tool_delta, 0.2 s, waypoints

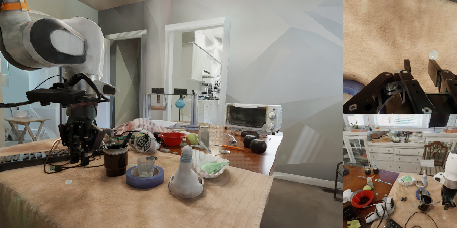R -231 171 476, -4 100 -5, -93 -2 37, 28. Camera 244, 0 9 100, 100 -3 0

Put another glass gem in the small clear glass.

R501536514502499502499
